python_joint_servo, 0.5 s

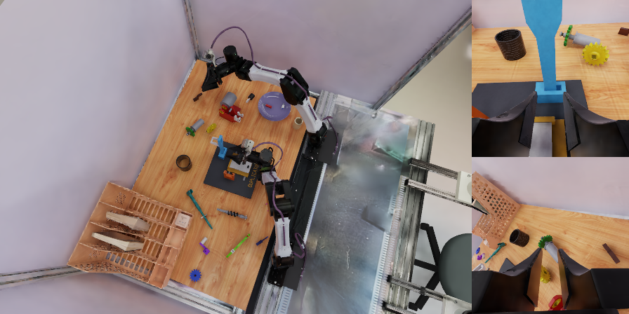R joints -15 129 104 10 -57 22, 595 -315 195, 73 66 -16, 48 -67 -57, 24. L joints -62 137 75 64 -63 4, 384 -90 71, 100 2 0, 2 -100 -5, 34. Camera 214 303 1349, 10 -28 -95, -94 -34 0
right.servo_j([-0.269, 2.251, 1.815, 0.173, -0.986, 0.390])
right.gripper.move(0.024)
left.servo_j([-1.080, 2.399, 1.304, 1.120, -1.094, 0.072])
left.gripper.move(0.034)

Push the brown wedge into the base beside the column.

right.servo_j([-0.306, 2.528, 2.019, 0.414, -1.150, 0.188])
